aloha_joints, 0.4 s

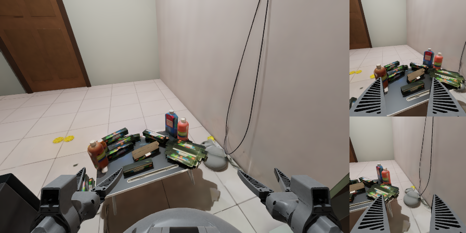R joints -126 4 11 -165 6 -20 8, 345 -263 282, 94 1 -35, 2 -100 1, 119. L joints 123 -17 -10 -166 3 20 -20, 348 278 290, 94 2 -33, 1 -100 -2, 119. Base. Camera 37 27 713, 84 0 -54, 0 -100 0
[2.140, -0.301, -0.176, -2.890, 0.053, 0.353, -0.349, 0.99, -2.191, 0.064, 0.190, -2.881, 0.107, -0.349, 0.137, 0.99, 0.000, 0.000, 0.000]

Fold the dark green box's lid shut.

[2.139, -0.301, -0.176, -2.889, 0.053, 0.353, -0.349, 0.99, -2.190, 0.064, 0.190, -2.881, 0.107, -0.349, 0.137, 0.99, 0.020, -0.002, -0.010]
